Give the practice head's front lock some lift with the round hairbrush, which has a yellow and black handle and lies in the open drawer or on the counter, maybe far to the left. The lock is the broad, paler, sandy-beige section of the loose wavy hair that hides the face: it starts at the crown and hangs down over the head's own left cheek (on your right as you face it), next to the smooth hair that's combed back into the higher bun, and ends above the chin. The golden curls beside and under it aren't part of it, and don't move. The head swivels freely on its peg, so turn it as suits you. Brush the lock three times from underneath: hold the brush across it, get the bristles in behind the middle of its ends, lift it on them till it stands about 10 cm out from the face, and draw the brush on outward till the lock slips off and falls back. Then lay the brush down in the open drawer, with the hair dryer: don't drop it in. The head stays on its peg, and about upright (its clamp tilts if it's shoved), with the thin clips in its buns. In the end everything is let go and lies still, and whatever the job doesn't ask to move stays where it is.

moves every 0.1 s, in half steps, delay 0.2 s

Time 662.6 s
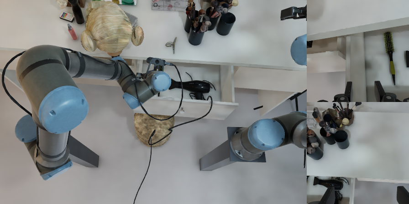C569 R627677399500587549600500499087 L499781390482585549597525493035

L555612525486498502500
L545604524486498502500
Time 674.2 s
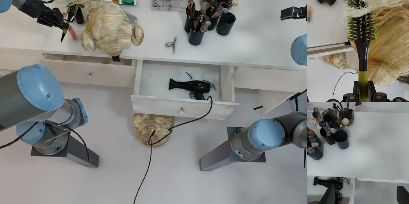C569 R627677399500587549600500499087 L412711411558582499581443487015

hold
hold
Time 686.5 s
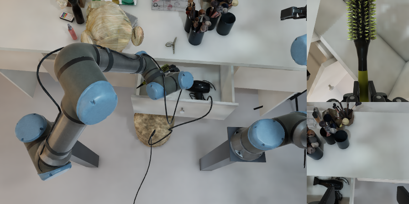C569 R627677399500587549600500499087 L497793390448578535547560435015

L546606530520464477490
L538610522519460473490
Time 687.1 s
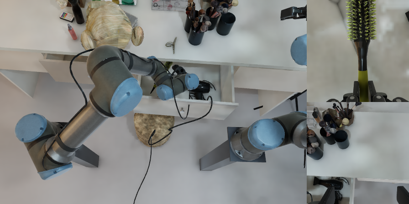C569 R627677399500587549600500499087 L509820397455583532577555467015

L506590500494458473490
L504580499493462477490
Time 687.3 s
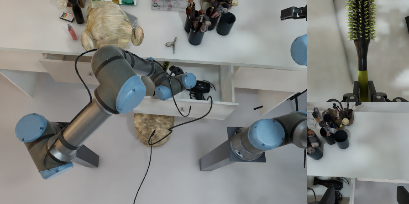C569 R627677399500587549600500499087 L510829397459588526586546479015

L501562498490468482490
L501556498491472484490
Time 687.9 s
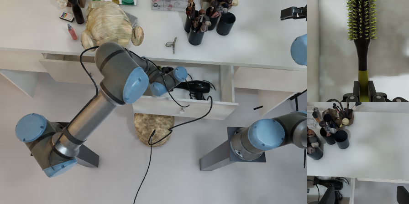C569 R627677399500587549600500499087 L511845396470595509595530500015

L497516497495494497490
L499508498
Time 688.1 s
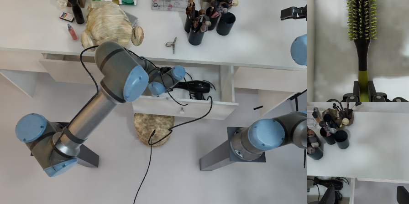C569 R627677399500587549600500499087 L511847396472596506596528504015

hold
hold
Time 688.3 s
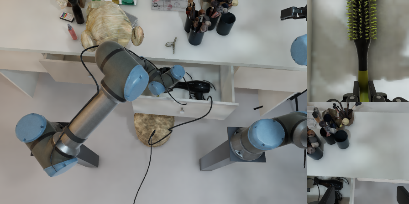C569 R627677399500587549600500499087 L511848396472596504596528505015

hold
L500502500500500500519
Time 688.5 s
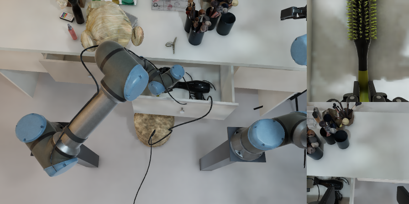C569 R627677399500587549600500499087 L511848396472596504596527505015

L500502500500500500519
L500500500500500500519
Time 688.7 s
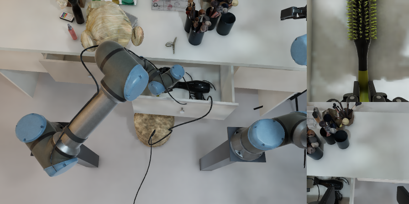C569 R627677399500587549600500499087 L511848396472596504596527505015

L500500500500500500510
hold
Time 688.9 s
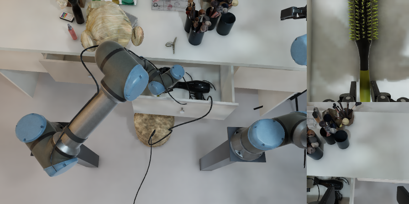C569 R627677399500587549600500499087 L511848396472596504596527505034

hold
hold
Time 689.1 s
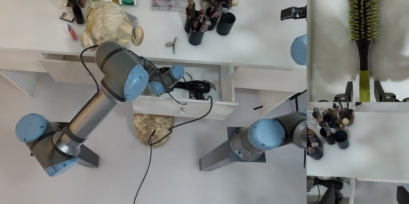C569 R627677399500587549600500499087 L511848396472596504596527505034

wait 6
L505482494505502503500
L510466491509504503500
L517436489516504506500
L522422491518504505500
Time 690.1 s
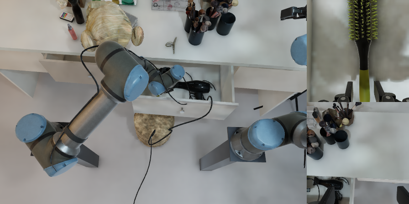C569 R627677399500587549600500499087 L511846395471595507596529504034

L529402493519504507500
L532394495519506507500
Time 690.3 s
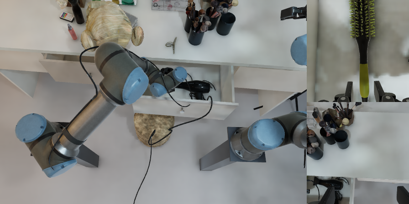C569 R627677399500587549600500499087 L513840394470594513595530505034

L532386497517504508500
L532384497516504506500
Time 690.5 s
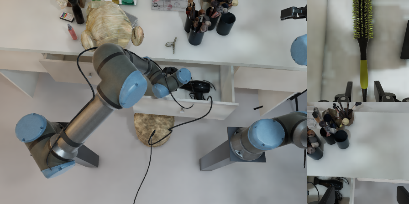C569 R627677399500587549600500499087 L516831393468593518595532505034

L529384493514502504500
L526382488513504500500
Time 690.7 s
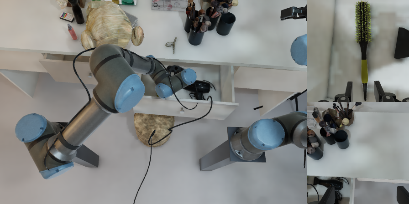C569 R627677399500587549600500499087 L519821393466591523594534506034

L516374485510502497500
L509366483507502496500
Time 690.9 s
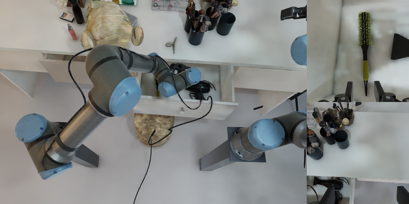C569 R627677399500587549600500499087 L521811392465590527594534506034

L503358482506502492500
L501354481505504490500
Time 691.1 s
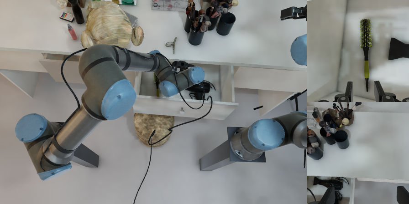C569 R627677399500587549600500499087 L522799391467590529594533506034

L499358484503504489500
L500366485502502491500
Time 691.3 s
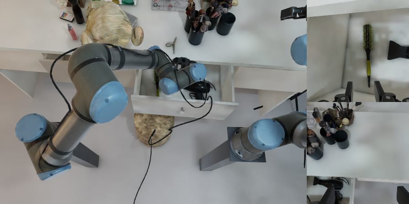C569 R627677399500587549600500499087 L522786389470590531595530506034

L499398490502502493500
L500424492502500493500
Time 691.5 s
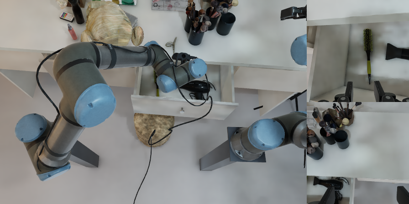C569 R627677399500587549600500499087 L522774388473591532596527505034

L501462496
L499482498
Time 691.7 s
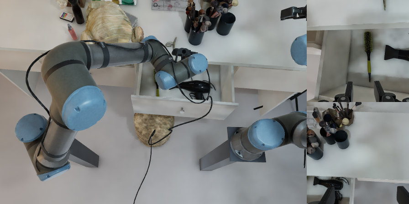C569 R627677399500587549600500499087 L522767387475591533597525505034

hold
hold
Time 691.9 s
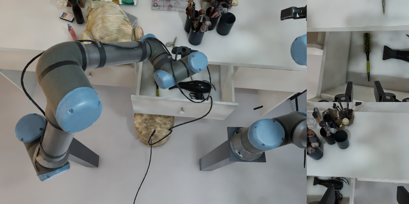C569 R627677399500587549600500499087 L522765387476591533597524505034

hold
hold
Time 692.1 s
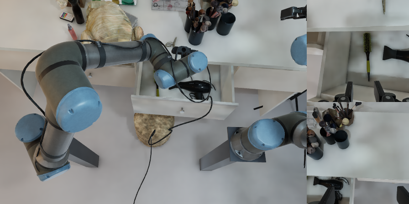C569 R627677399500587549600500499087 L522765387476591533597524505034

hold
hold
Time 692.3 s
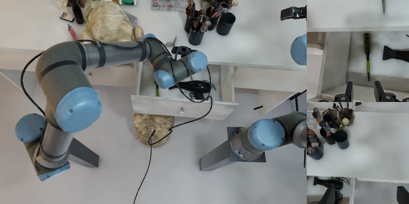C569 R627677399500587549600500499087 L522765387476591533597524505034

hold
hold
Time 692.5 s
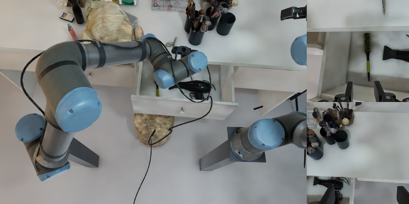C569 R627677399500587549600500499087 L522765387476591533597524505034

hold
hold
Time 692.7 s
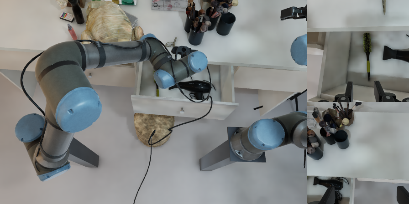C569 R627677399500587549600500499087 L522765387476591533597524505034

hold
hold
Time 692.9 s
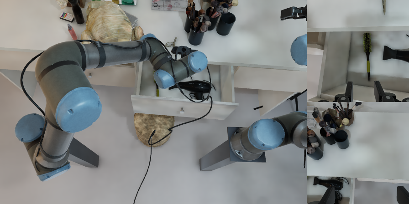C569 R627677399500587549600500499087 L522765387476591533597524505034

hold
hold
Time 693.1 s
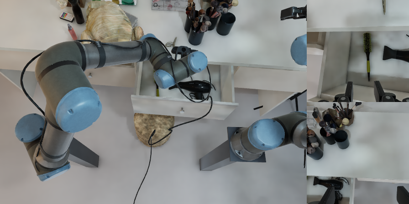C569 R627677399500587549600500499087 L522765387476591533597524505034

done
